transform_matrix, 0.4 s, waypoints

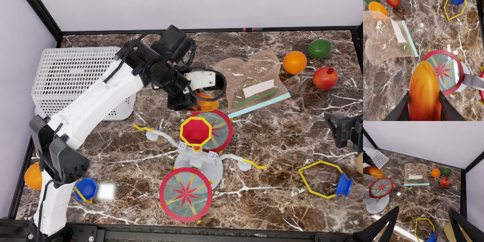R 269 -310 293, 77 27 -58, 33 -94 0, 95. L 352 17 176, 0 -51 -86, -100 -2 1, 43. Camera -6 -5 850, 41 8 -91, 4 -100 -7
right matrix: 0.551 0.329 0.767 0.269 0.189 -0.944 0.270 -0.310 0.813 -0.004 -0.583 0.293; gripper: 0.095
left matrix: 0.018 -1.000 -0.001 0.352 -0.861 -0.015 -0.508 0.017 0.507 0.010 -0.862 0.176; gripper: 0.043

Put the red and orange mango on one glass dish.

right matrix: 0.554 0.330 0.764 0.269 0.191 -0.944 0.269 -0.310 0.810 -0.003 -0.586 0.294
left matrix: -0.212 -0.958 -0.193 0.303 -0.772 0.286 -0.568 -0.007 0.600 0.028 -0.800 0.162; gripper: 0.031
